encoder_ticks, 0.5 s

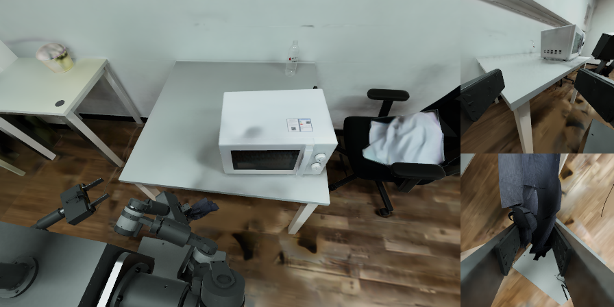R joints 126 -115 22 87 11 -131 -58, 348 -131 754, 20 -24 -95, -76 -65 0, 34. L joints -43 -80 92 -117 59 -41 -59, 387 268 830, 73 -69 0, -69 -73 0, 86. Torso joints 497. Base. Camera 130 -437 1642, 53 17 -83, 18 -98 -9
3477,743,2300,3042,2172,556,1393,34,1555,1142,3093,712,2725,1584,1376,86,497,0,0,2048

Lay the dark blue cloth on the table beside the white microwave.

3795,746,2204,2996,2591,624,1567,26,1555,1142,3094,712,2725,1584,1376,86,497,0,0,2049
